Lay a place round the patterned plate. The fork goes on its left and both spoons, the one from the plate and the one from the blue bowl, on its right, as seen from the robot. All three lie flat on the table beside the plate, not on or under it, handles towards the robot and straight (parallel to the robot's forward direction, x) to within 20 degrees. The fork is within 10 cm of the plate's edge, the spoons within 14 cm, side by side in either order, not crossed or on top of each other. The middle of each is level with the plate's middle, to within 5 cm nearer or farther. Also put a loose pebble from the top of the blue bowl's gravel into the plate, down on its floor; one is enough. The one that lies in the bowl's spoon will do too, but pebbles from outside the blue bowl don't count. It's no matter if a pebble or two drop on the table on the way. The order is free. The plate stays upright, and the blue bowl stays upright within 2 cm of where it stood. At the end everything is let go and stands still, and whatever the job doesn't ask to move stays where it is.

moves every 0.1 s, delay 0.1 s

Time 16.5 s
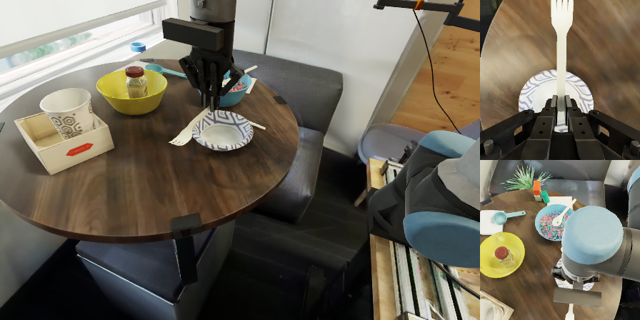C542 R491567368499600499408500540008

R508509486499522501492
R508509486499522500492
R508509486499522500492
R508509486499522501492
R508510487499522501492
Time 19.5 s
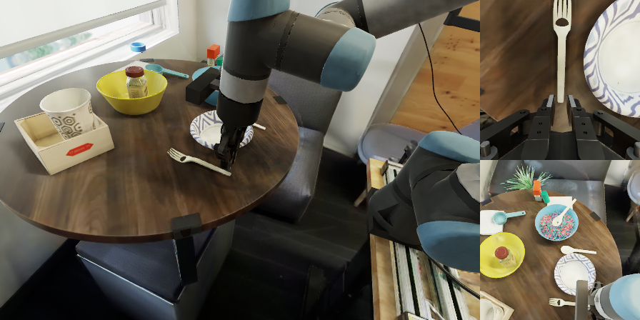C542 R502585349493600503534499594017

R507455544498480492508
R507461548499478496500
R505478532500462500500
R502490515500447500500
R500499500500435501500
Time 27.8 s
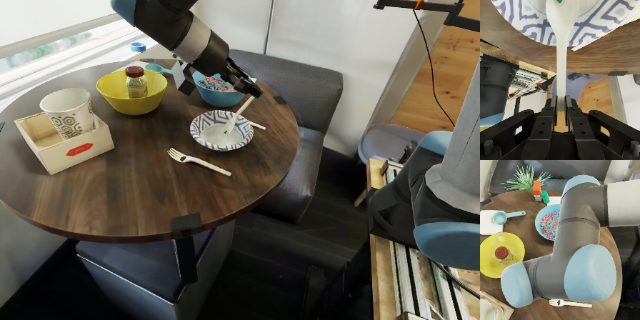C542 R515564384577558526468500595009

R492495499505500486491
R496498499502499494491
hold
hold
hold
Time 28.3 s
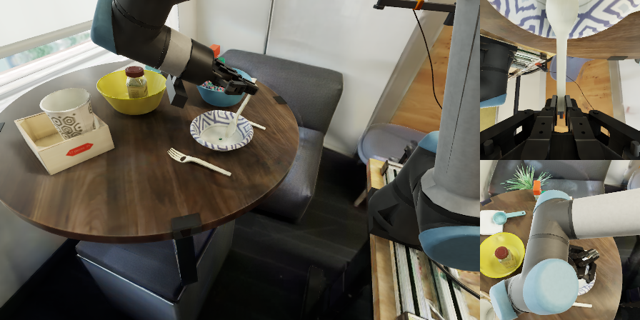C542 R513562383585544529467500595009

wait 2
R503502502498503508491
R508505504495506515491
R512507505494508521491
R512507505494507520491
R512507505495507520491
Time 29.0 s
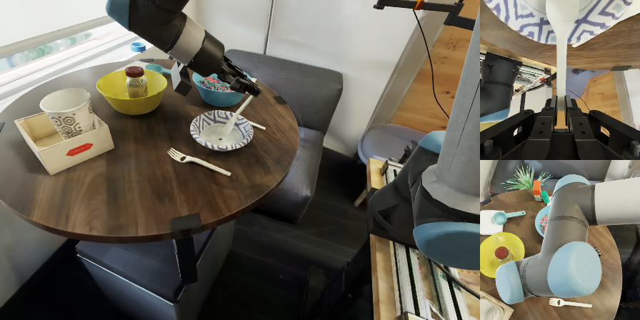C542 R515564384578559521474500596009

R512507505495507520491
R512508505495508520491
R511508505496508520491
R511508505496508519491
R511508505497508519491
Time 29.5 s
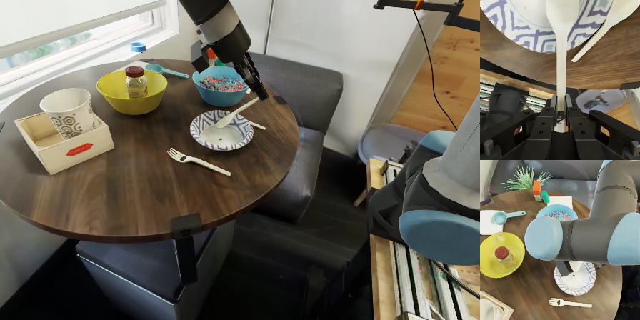C542 R520567387557582509485500599009

R511508506498508518491
R511509506499509518491
R510509506499509517491
R510510506499508516491
R509510506499508515491
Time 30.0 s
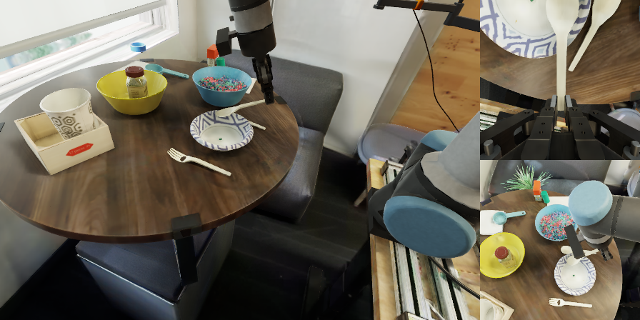C542 R525571390533595501498500600009

R509511506500508514491
R508511506500508513491
R508511507501507512491
R508511507501507510491
R508512507501507509491
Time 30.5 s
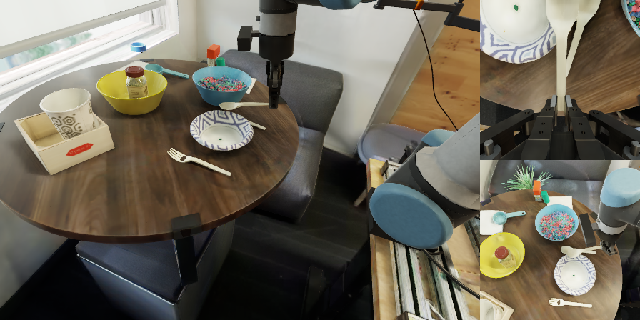C542 R528576393512599499510500599009

R507513507501507508491
R507513507501507508491
R506513507501507507491
R506513507501507506491
R505514507501506505491
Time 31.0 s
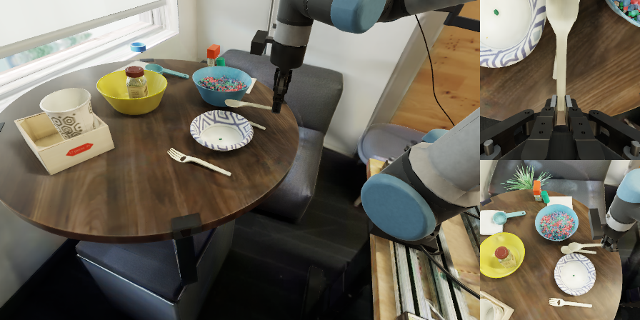C542 R531581396500600500521500598009

R505514507501506505491
R504515507500506504491
R504515507500507504491
R503515507500506503491
R502515507501505502491
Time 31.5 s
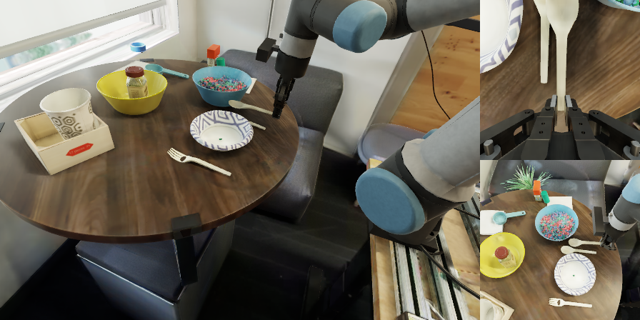C542 R533587399494600502530500595009

R501515507500504501491
R501516507500503501491
R501511504500502501516
R500507501500501500516
R500502499500500500516
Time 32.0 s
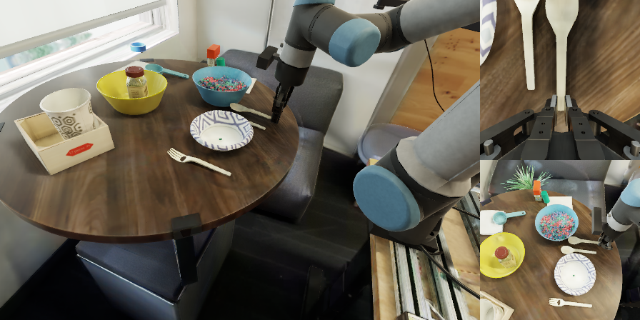C542 R533592402492600504535499594014

R501502500499500500506
R509485496
R516470492
R515448492499500496540
R509441496497500491540
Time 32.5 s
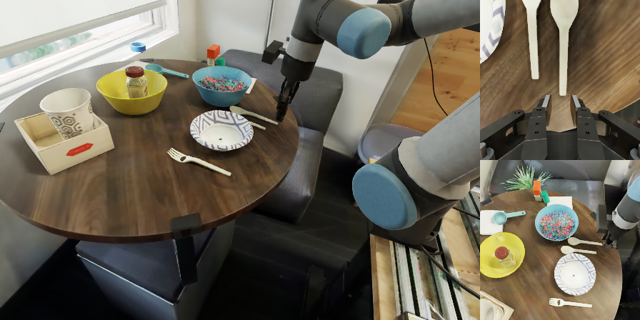C542 R537586400493600502535500594026

R505436499498500492540
R505438499499500496540
R503461500501500500533
R501482501500500500520
R500500501500500500507
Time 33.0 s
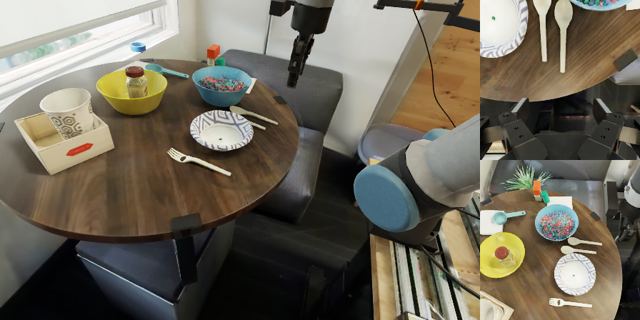C542 R539563399500600500535500594082

hold
hold
hold
hold
hold
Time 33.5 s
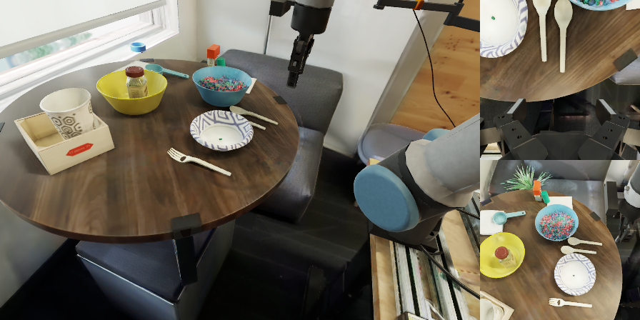C542 R539563399500600500535500594085

hold
hold
hold
hold
hold
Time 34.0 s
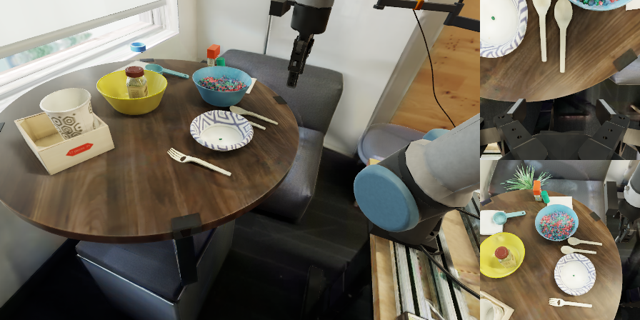C542 R539563399500600500535500594085

hold
hold
hold
hold
hold
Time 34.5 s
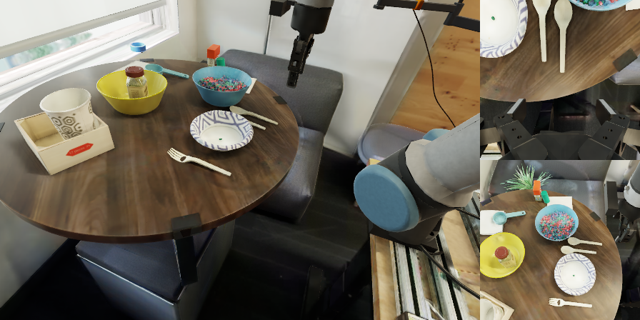C542 R539563399500600500535500594085

done
